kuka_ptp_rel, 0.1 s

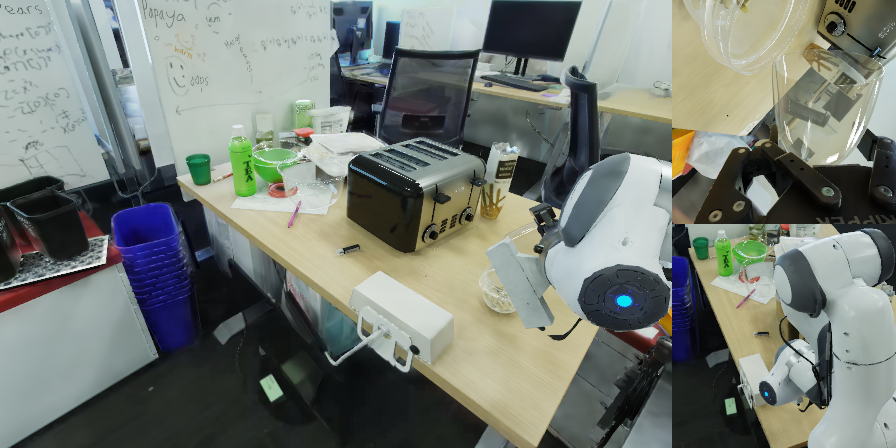R joints 10 18 0 -155 -105 115 -137, 410 -134 152, 44 -82 -38, 70 4 72, 77. Camera 238 504 512, 66 -53 -54, -62 -79 1

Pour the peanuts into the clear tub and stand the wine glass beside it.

PTP_REL {A1 -0.07, A2 -0.46, A3 -0.31, A4 -0.23, A5 -0.42, A6 -0.10, A7 4.10}
GRIP(36.6)
